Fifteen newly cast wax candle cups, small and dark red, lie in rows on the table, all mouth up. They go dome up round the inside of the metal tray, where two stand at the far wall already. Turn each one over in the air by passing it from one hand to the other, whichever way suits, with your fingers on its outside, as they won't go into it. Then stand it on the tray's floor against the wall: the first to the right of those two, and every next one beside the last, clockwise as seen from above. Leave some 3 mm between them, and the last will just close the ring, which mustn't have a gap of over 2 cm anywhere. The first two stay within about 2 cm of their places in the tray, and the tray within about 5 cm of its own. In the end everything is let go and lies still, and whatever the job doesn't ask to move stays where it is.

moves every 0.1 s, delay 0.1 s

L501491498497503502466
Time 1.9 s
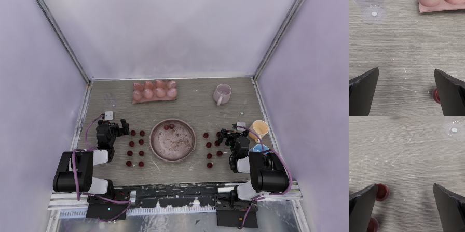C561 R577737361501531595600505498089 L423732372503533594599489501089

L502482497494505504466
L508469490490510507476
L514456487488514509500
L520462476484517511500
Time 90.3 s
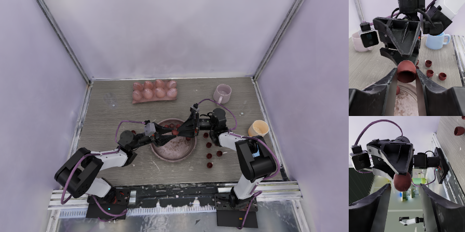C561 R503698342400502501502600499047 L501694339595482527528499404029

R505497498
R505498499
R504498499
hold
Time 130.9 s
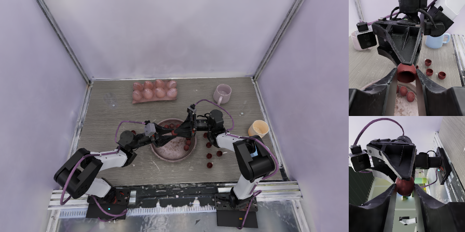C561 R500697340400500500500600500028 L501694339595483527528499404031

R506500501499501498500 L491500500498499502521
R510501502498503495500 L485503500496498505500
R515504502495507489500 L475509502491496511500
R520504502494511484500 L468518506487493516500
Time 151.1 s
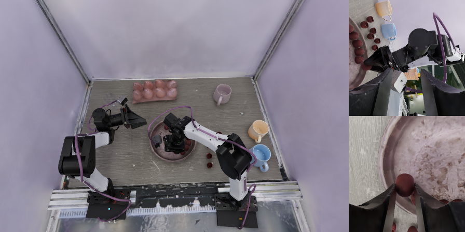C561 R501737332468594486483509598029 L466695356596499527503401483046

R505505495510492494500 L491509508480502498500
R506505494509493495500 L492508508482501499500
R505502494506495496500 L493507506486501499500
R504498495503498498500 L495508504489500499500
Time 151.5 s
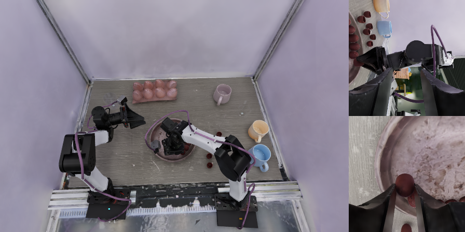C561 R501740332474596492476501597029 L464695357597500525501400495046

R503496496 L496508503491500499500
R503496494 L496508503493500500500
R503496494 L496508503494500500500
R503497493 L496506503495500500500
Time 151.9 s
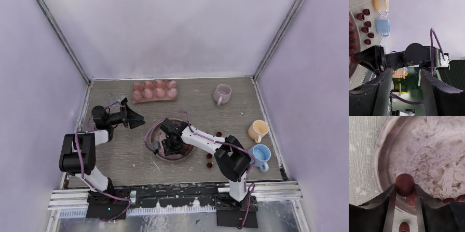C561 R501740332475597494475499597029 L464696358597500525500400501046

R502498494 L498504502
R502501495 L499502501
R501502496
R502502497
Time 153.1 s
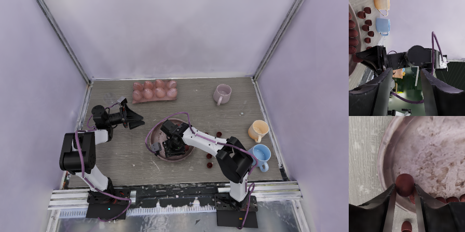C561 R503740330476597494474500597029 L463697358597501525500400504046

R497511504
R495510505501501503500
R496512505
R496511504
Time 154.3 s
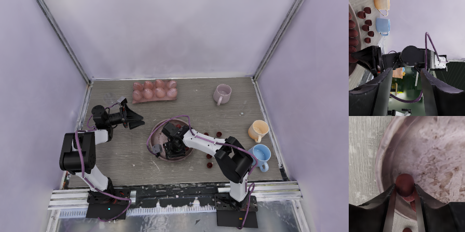C561 R503744330474596495474498597029 L463697358597501525500400504046

R499509502
R499507501
R499504500
R500501501
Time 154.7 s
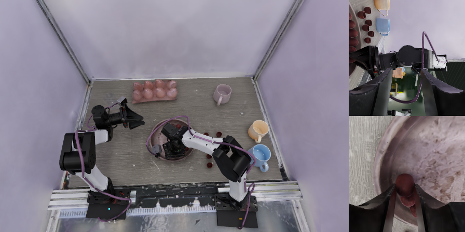C561 R502746330474596494474499597029 L463697358597501525500400504046

hold
hold
hold
hold
R501499500500500500514
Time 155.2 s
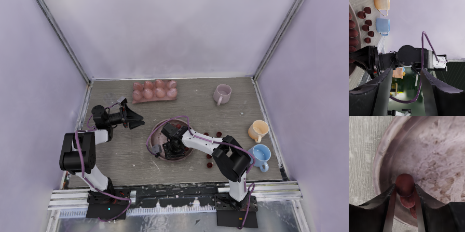C561 R502746330474596494474499597029 L463697358597501525500400504046

R501499500500500500505
hold
R501499500500500500495
hold
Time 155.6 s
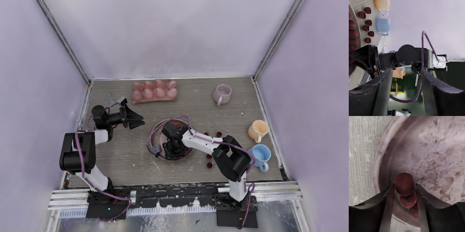C561 R502746331474596494474499597034 L463697358597501525500400504046

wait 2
R499495500
R498491501
R499480500
R499470500
R498456501
R497445503
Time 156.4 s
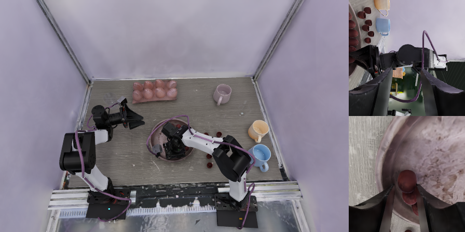C561 R503745330476597492474501597034 L463697358597501525500400504046

R499443502502504502500
R501446501501509501500
R511449498500516500500
R520450498499522499500
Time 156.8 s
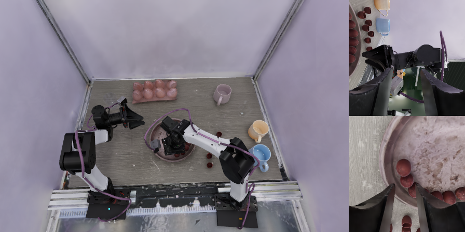C561 R502733331474596494477500597034 L463697358597501525500400504046

R532452499500527498500
R539452501501529498500
R545460502502529498500
R548469501501529497500
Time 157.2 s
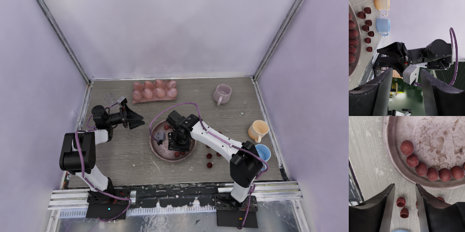C561 R510722331473596498499502600034 L463697358597501525500400504046

R537481499501522496500
R539491496499521495500
R542496496499522495500
R535496496500518496500
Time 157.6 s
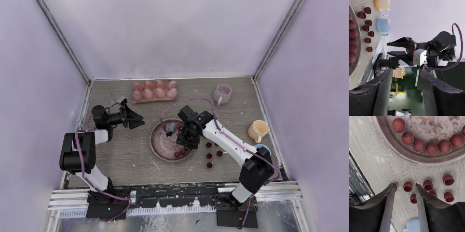C561 R520717332474597503521503598034 L463697358597501525500400504046

R540495499501521496500
R540495500502521496500
R532498499502517497500
R537501501502520496500
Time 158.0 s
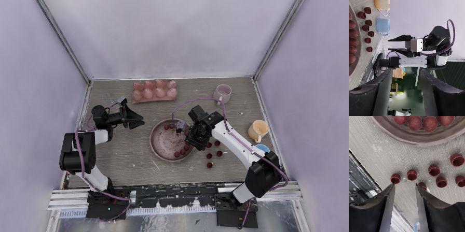C561 R532717332477597505539504592034 L463697358597501525500400504046

R537503502503521497500
R529502502503517497500
R534505506504520497500
R533507507505521497500
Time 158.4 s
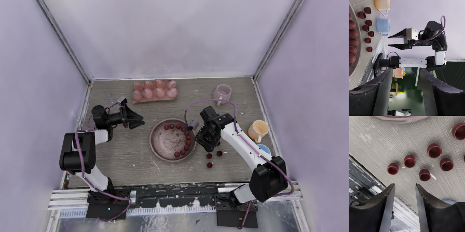C561 R543720331481598507555505583034 L463697358597501525500400504046

R527507505504517497500
R531510507504520496500
R528512509505519497500
R524511507505517497500
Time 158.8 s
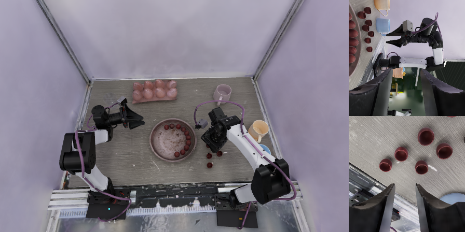C561 R551724331483598508569505573034 L463697358597501525500400504046

R523513507505517496500
R517511509506515497500
R515512509506514497500
R515511509505514497500
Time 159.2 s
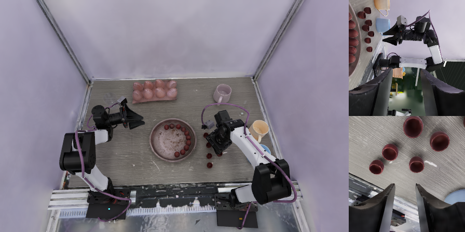C561 R557730330486599510579505562034 L463697358597501525500400504046

R511506510505511496500
R508505510505509496500
R507505509505508496500
R507508507504508497500
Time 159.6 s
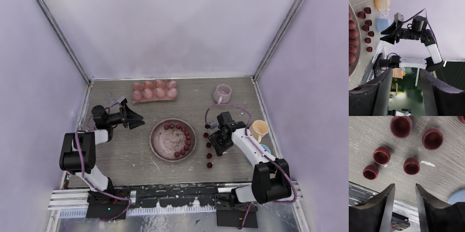C561 R559733331487598512584504555034 L463697358597501525500400504046

R508508506503509497500
R507508507503509497500
R507507507503508496500
R506506507503506496500
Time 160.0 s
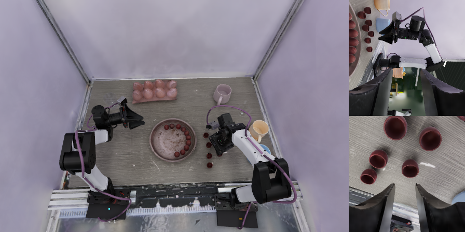C561 R560735331488598514586504550034 L463697358597501525500400504046

R506504506502505496500
R505502506502504496500
R505502505502504496500
R505502505501503496500
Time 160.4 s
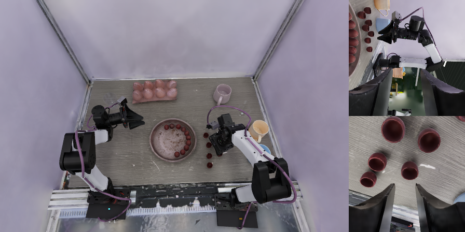C561 R560736331488598515588503548034 L463697358597501525500400504046

R505501505501503497500
R504501504501502497500
R503500503
R502499503
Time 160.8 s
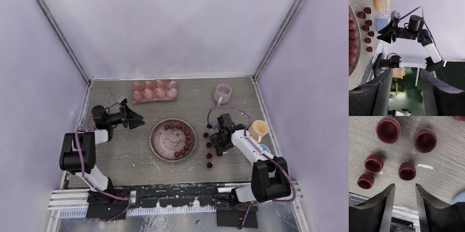C561 R561737332491598515589501546034 L463697358597501525500400504046

R501499502
hold
hold
hold
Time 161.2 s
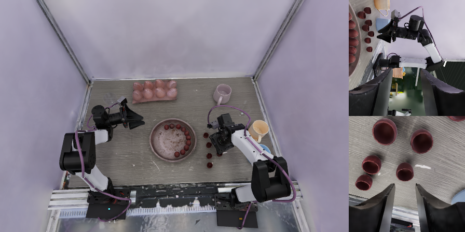C561 R562737332492598516589500546034 L463697358597501525500400504046

R499505501500500500519
R499511501501500500519
R499516501500500500515
R499518498
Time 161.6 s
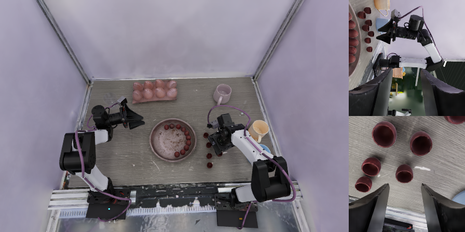C561 R562738333492598517589499546052 L463697358597501525500400504046

R499515499
R499513500
R499511500
R499512499
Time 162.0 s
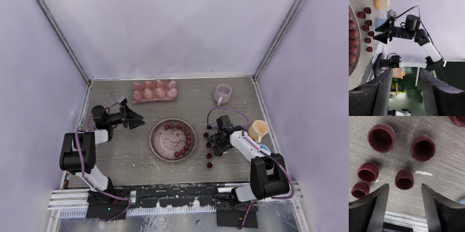C561 R562742333492598516589499545053 L463697358597501525500400504046

R499512498
R499512498
R499509498
R499506498
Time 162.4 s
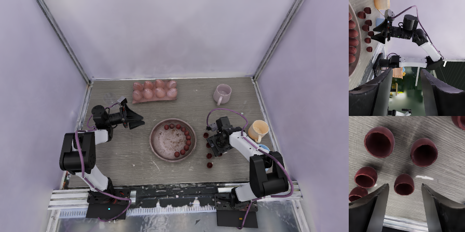C561 R562745333492598517589499545053 L463697358597501525500400504046

R499504498
R499504498
R500504497
R500504496
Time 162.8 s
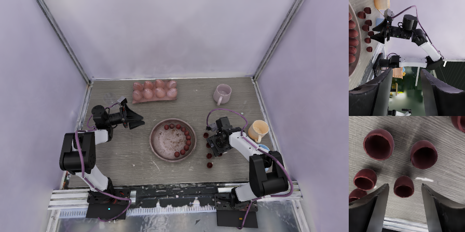C561 R562745333492598517589499545053 L463697358597501525500400504046

R500503496
R500502498
R499501499
hold
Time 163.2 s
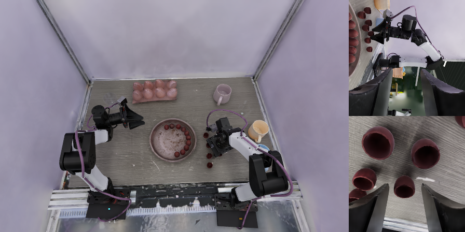C561 R562746332492598516589499545053 L463697358597501525500400504046

hold
hold
R500499500500500500469 L503499498
R500499500500500500469 L507499496501501500500
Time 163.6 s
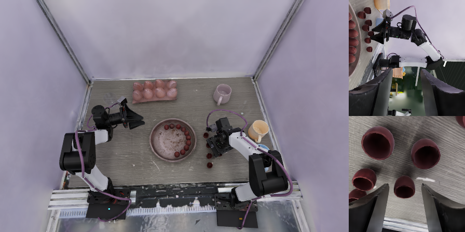C561 R562746332492598516589500545049 L463697358597501525500400504046

R500499500500500500477 L510499494501503500500
R500499500500500500493 L512499493501503500500
R500492500500500500493 L515498491501504500500
R500485500500500500493 L515498491501505500500
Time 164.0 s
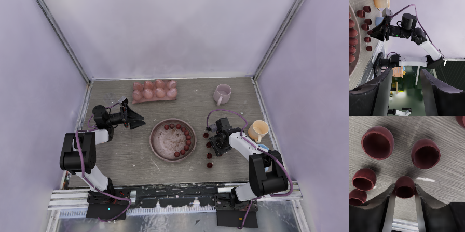C561 R562746332492598516589499545030 L464697357597501523500400504046

R496475501503498503490 L515498491501505500500
R492464502506497506490 L514498491501504500500
R484455507513494511490 L515497491501504500500
R476452509517491516504 L515497492501504500500
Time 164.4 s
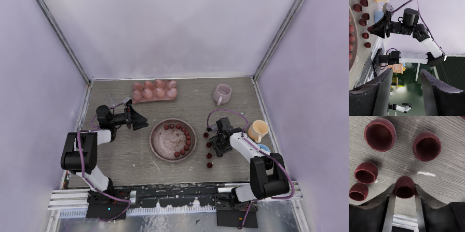C561 R562743331492598517589500545030 L468697355598501518500400504046

R469455508518489519500 L515497491501504500500
R465459506518487521490 L514497492501504500500
R462463504518486521490 L514496492501504500500
R459466504519485522490 L514496493501504500500
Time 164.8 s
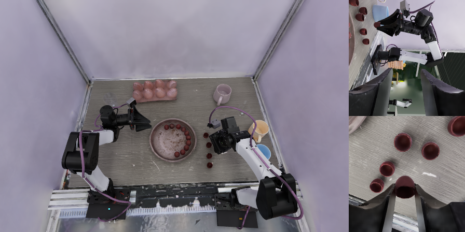C561 R555730333476591533586505550030 L472697353599501513501400504046

R457467504520484522504 L515496493501504500500
R456466506521484522500 L515496493501504500500
R455464508522484522490 L515495494501504500500
R454463509522485523490 L515495495501504500500
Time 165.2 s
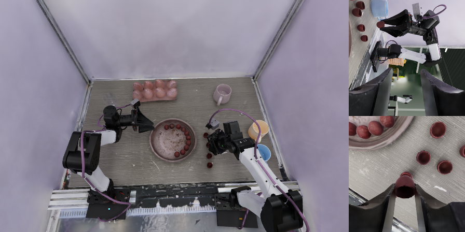C561 R546723333456579542579512560030 L476697350600501509501400503046

R453462510523485523490 L515495495501504500500
R453461510523486524490 L515495496501504500500
R452459510523486524490 L515496496501504500500
R452457510524486524504 L515496496500504500500
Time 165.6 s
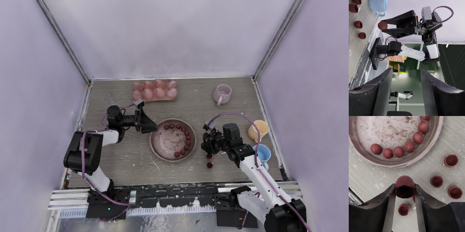C561 R535717334439562548570515570030 L480696348600501504501400502046

R452455510525486525500 L515497496500504500500
R453454509525486525490 L515498496500504500500
R454452509526486525490 L515499497499504500500
R454449509527487525490 L516500497499504500500
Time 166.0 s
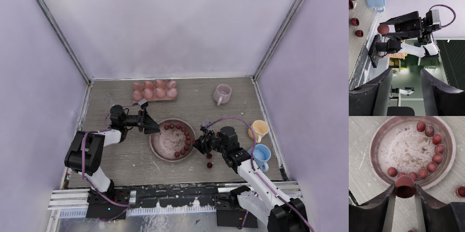C561 R523712336424541550560516578030 L484695346600501499501400500046

R454451508527487524490 L516500497499504500500
R458455507525488523504 L515499497499503500500
R467457505522490519490 L512498499
R473458504521491518493 L510498500499502500500
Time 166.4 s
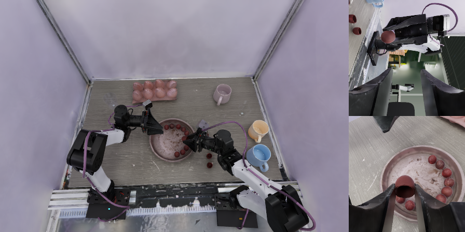C561 R511706338414519547550513586030 L487696344600501495501400501046

R477460502521491517493 L509499501
R478466500519491516493 L509499501499502500500
R481471499517492513490 L509499500
R486472497515494511490 L508499500
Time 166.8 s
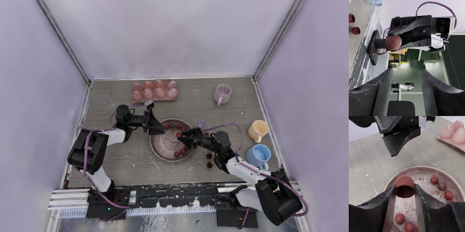C561 R505701340410503544544509589030 L489696344600501493501400500046

R488471496514494510490 L507498500499502500500
R489475496513494509490 L507499501
R488480496512494509490 L507499501
R487483497511494508504 L507499500
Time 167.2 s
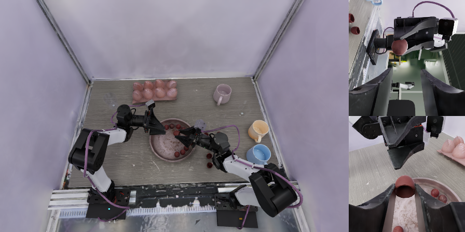C561 R502698341409493541541506591030 L490696343600501492501400500046

R489482496511495508500 L506498500
R492481495510496506490 L506498501
R495480495509497505490 L505498501
R496482495508497504490 L505498502
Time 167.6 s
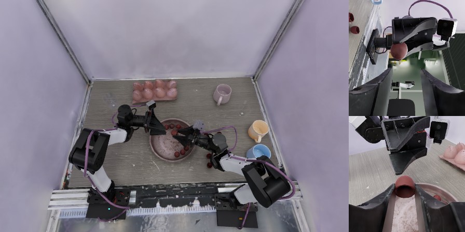C561 R500698341409487539538504592030 L490696343600501491501400500046

R497485495506497503490 L505498502
R497486495506497503504 L505498502
R497489496505497502500 L504499501
R498491497503498502490 L502500501
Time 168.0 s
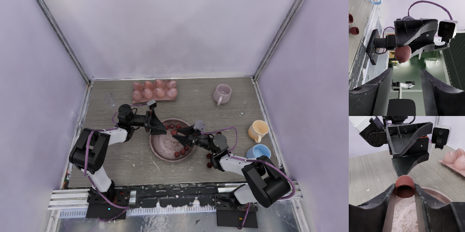C561 R500695340408484537537501593030 L491695343600500491500400499046

R498494499
R499496500
R499498501
R500498502501501500504
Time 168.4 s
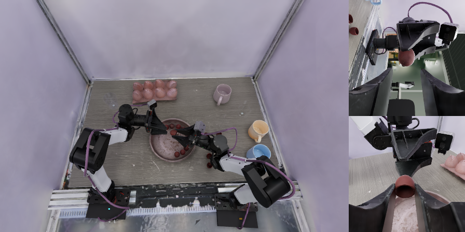C561 R499694339408482535535500594030 L492695344600500491500400500046

R500498502
R500498502501501500490
R500498502
R500498502
